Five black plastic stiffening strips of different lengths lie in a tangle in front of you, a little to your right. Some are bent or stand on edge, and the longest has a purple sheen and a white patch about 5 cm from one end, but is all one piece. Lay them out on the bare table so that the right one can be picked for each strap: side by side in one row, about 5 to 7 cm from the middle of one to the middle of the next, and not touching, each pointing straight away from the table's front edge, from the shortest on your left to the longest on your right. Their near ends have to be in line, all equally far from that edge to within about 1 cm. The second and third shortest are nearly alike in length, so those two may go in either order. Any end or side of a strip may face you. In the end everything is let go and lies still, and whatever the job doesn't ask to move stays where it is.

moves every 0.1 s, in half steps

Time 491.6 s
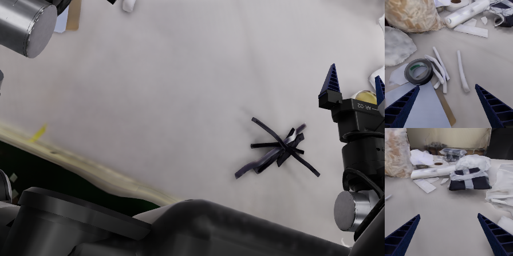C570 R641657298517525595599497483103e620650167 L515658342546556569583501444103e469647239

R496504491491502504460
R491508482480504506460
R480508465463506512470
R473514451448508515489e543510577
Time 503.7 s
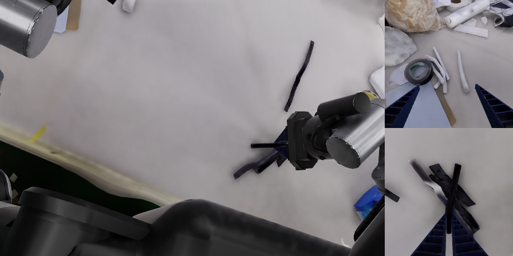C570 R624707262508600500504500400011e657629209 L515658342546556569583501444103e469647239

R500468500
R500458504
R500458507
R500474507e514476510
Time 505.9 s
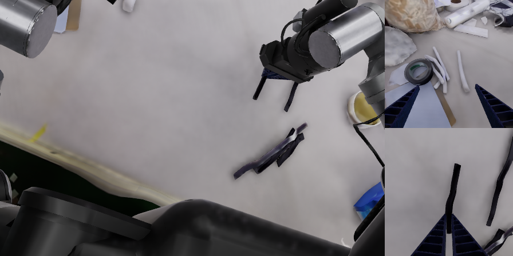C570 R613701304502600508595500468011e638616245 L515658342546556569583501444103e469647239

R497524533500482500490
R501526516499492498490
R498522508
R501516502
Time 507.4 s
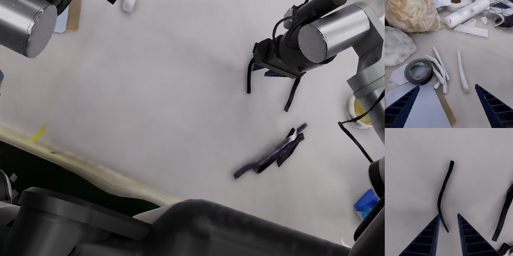C570 R613706307502600509596500472033e633617247 L515658342546556569583501444103e469647239

R489484431500522500496
R482486402498538501500
R477490379499544503500
R475490373501548502500
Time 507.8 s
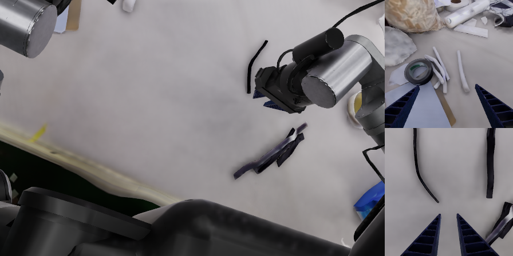C570 R611703285506600507582499443030e647621234 L515658342546556569583501444103e469647239

R475496366499548503500
R475496369499548503500e535534418
R479500375499544503500e526532422
R477502384499542503500
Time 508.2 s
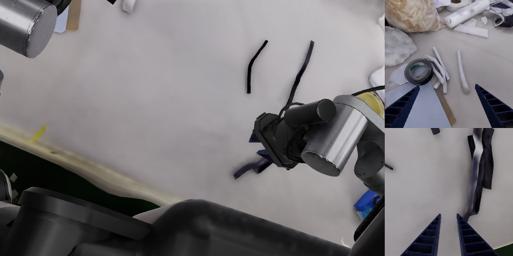C570 R607703262507600505560500420030e654627220 L515658342546556569583501444103e469647239

R486502419498530501500
R488504448498516501500
R496502479500508500500
R498502489e507492500
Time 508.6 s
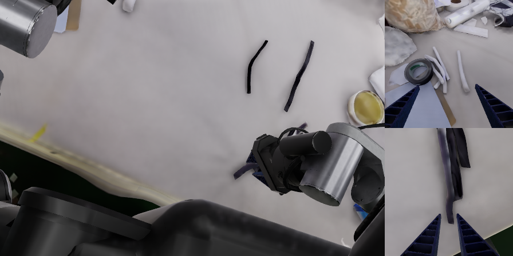C570 R605704250507600503546500411030e656629212 L515658342546556569583501444103e469647239

Re506490506
hold
hold
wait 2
R499512503
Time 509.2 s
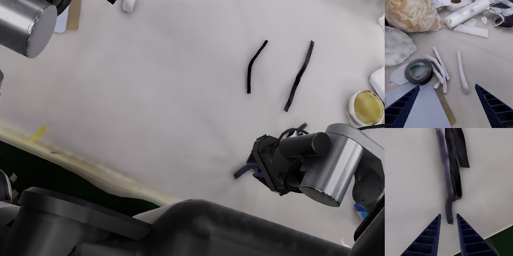C570 R605704249507600503546500411030e656628213 L515658342546556569583501444103e469647239

R498524504
R500530500
R500528496
R501522494
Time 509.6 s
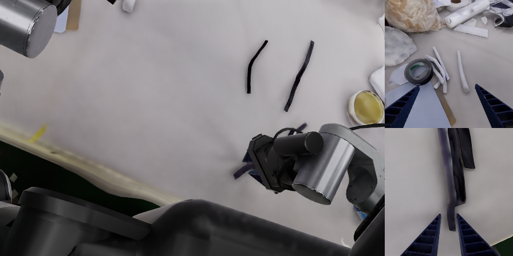C570 R605709250507600504546500411030e655630212 L515658342546556569583501444103e469647239

R500516496
R501510497500500500471e505492504
R499504498500500500471e506490506
R504500500500500500484
